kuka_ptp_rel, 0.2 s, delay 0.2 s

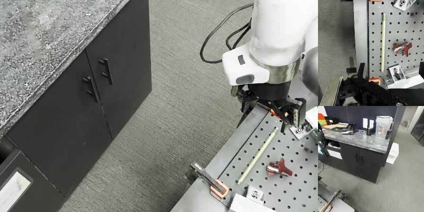R joints -122 37 112 -163 -41 126 -65, 285 3 76, -21 4 -98, -98 -7 21, 90. Camera 226 407 817, 30 -34 -89, -74 -67 0

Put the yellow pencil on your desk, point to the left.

PTP_REL {A1 0.01, A2 0.12, A3 0.05, A4 0.02, A5 0.03, A6 -0.07, A7 0.09}
GRIP(89.5)
